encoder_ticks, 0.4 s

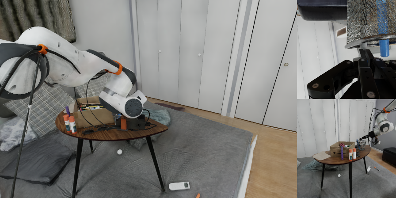R joints -25 12 18 -123 98 142 -118, 686 17 128, 71 56 -42, -56 82 13, 7. Camera -67 -478 567, 83 39 -41, 42 -91 -2
1765,2181,2253,650,3162,3663,704,7

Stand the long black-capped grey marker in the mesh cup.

1774,2177,2247,642,3157,3679,707,0
